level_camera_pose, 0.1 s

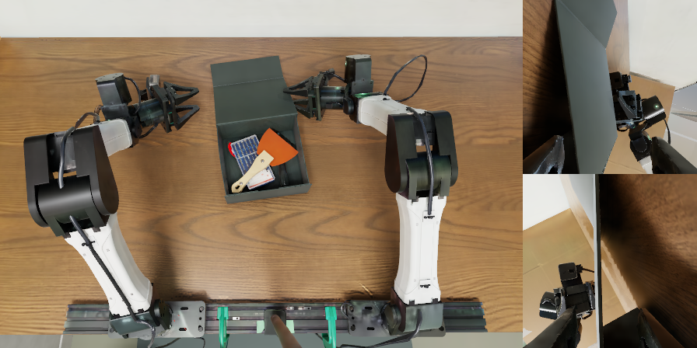R 75 745 473, -93 30 20, 18 88 -45, 37. L -163 700 436, 83 28 49, 12 -94 32, 47. Camera 789, 0 94 33, 100 0 0
R519686368407530520518588455037 L459675359583528549512406532047

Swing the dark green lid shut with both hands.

R519686368407530520518588455036 L466683359584528546504412547047
